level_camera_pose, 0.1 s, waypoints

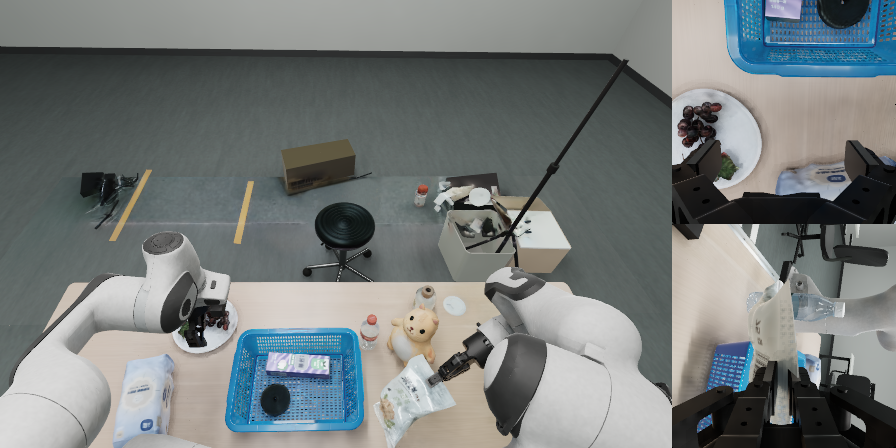R 259 881 307, -83 39 -41, -34 -92 -18, 9. L -303 836 417, 0 100 0, 3 0 -100, 85. Camera 1110, 2 73 68, 100 -2 0
R565720327417539459466408482009 L424709354500600500503500400085

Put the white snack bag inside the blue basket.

R556719327418540459465408482009
